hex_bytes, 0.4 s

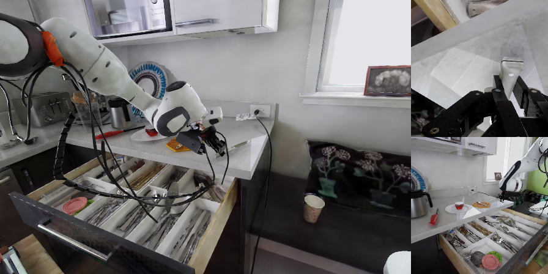R 39 384 748, 40 86 32, -61 -1 79, 20. Camera 412, -2 39 92, 100 6 0

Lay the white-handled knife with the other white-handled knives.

7EC7F77927FE7F47F3FFF
